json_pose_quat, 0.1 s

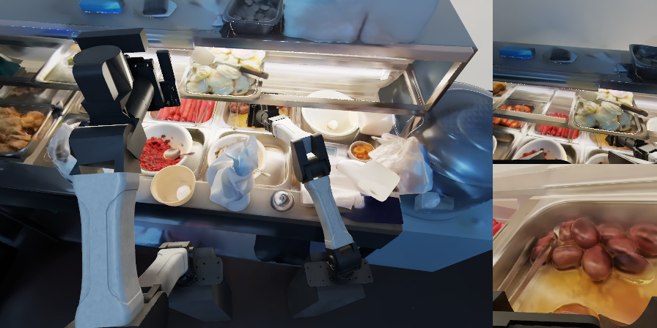R 649 1 -54, 77 34 -54, 20 -93 -30, 53. L 286 225 472, 98 0 -21, 0 -100 2, 74. Camera -164 47 842, 55 -1 -83, -4 -100 -2
{"right": {"position": [0.649, 0.001, -0.054], "rotation": [0.181, -0.878, -0.023, -0.443], "gripper": 0.053}, "left": {"position": [0.286, 0.225, 0.472], "rotation": [0.009, 0.777, 0.008, 0.629], "gripper": 0.074}}

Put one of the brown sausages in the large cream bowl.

{"right": {"position": [0.658, -0.008, -0.017], "rotation": [0.167, -0.844, -0.002, -0.510], "gripper": 0.042}, "left": {"position": [0.285, 0.224, 0.472], "rotation": [0.009, 0.777, 0.007, 0.630]}}
